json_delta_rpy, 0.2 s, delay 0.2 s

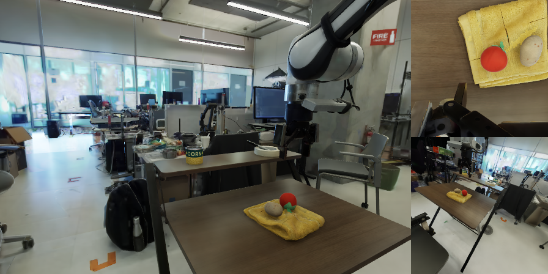R 710 21 188, 0 0 -100, 0 100 0, 90. Camera 262 514 355, 90 -40 -17, -40 -92 2

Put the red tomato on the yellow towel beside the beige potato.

{"arm": {"position": {"x": 1.7, "y": -0.1, "z": -0.9}}}
